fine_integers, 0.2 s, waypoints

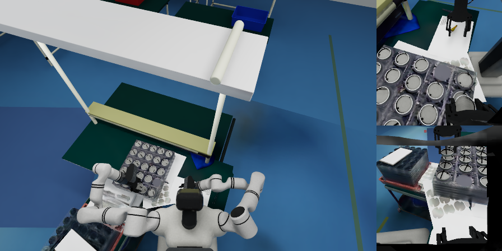R 214 51 83, 3 61 -79, 100 -6 0, 54. L 228 308 140, -1 -43 -90, -100 1 1, 47. Camera -123 14 1387, 55 0 -84, 1 -100 1
21372,5088,8327,-19016,-17920,-6490,5432,22829,30839,14029,19685,-19816,4332,4692

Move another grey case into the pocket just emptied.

21208,7905,9912,-18160,-18409,-6449,6180,22821,30813,14020,19687,-19816,4307,3686
